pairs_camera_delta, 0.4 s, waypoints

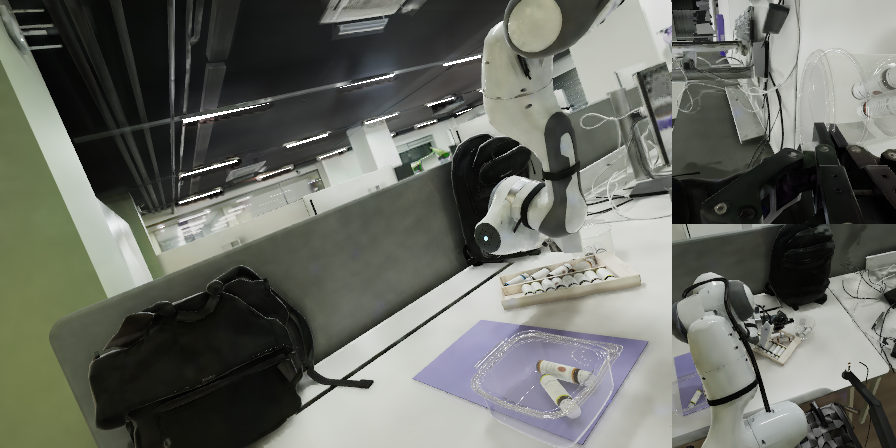R 635 5 905, 87 -8 48, 12 99 -5, 5. Camera 411, -37 -93 -6

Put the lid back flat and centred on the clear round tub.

position x=+3 y=+5 z=+4 rotation rx=-0.9 ry=+1.3 rz=-0.6 grip=-5
